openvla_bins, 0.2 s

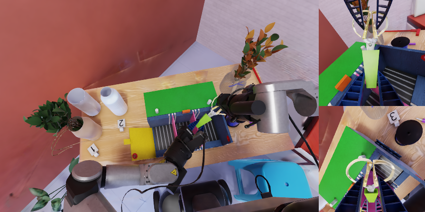R 264 10 659, -1 1 100, 69 73 0, 29. L 185 86 704, 61 -58 53, 69 72 -1, 24. Camera 895, -5 -37 -93

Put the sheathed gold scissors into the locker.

126 130 129 128 128 128 0 130 126 127 128 128 128 0
